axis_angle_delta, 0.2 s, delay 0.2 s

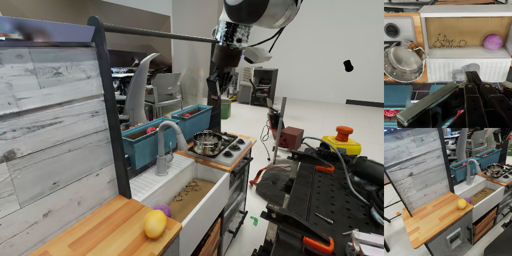R 595 -81 405, 24 0 -97, -5 100 -1, 4. Camera 299 455 542, 55 -76 -34, -81 -58 0

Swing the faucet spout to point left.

position: 2.4 -0.8 -1.8; rotation: 0.11 -0.99 -0.06 2.6; gripper: 0.0
